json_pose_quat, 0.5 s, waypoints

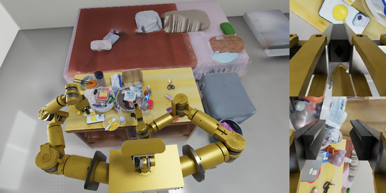R 471 44 176, 88 15 -46, 45 6 89, 33. L 419 400 196, 9 6 -99, 58 -81 0, 0. Camera -166 1 1322, 52 -3 -85, -8 -100 -1
{"right": {"position": [0.471, 0.044, 0.176], "rotation": [0.331, 0.556, 0.648, 0.401], "gripper": 0.033}, "left": {"position": [0.419, 0.400, 0.196], "rotation": [0.016, -0.951, -0.305, -0.050], "gripper": 0.000}}

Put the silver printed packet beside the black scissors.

{"right": {"position": [0.502, 0.051, 0.126], "rotation": [0.330, 0.558, 0.650, 0.395], "gripper": 0.034}, "left": {"rotation": [0.017, -0.951, -0.304, -0.050]}}
